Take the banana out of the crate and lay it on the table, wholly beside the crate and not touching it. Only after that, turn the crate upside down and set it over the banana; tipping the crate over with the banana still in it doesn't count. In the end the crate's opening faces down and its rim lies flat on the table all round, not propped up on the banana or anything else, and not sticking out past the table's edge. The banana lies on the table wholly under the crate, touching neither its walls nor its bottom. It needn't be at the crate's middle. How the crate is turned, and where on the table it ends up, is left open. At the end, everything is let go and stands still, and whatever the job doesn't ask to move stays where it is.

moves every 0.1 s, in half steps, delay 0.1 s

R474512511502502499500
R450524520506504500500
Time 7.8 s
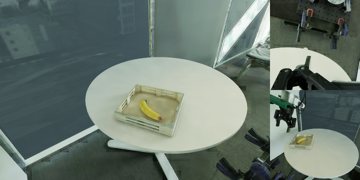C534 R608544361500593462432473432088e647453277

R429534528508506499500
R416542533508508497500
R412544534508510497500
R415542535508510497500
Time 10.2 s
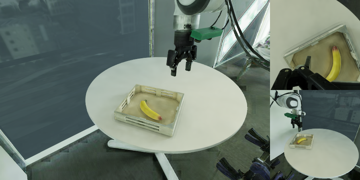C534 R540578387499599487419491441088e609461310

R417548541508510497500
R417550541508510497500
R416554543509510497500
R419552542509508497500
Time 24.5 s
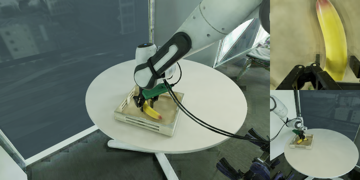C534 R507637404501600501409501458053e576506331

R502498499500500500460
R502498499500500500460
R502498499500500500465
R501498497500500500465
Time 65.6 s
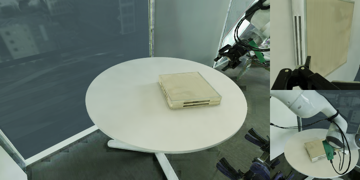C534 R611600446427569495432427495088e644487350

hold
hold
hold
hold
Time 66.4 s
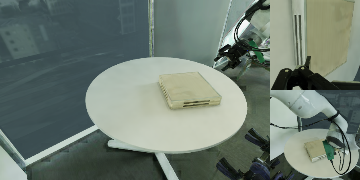C534 R611600446427568495432427495088e645488350

hold
hold
hold
hold
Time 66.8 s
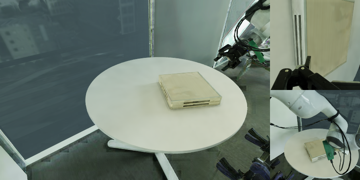C534 R611600446427568495432427495088e645488350

hold
hold
hold
hold
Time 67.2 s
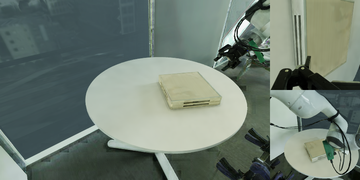C534 R611600446427568495432427495088e645488350

done
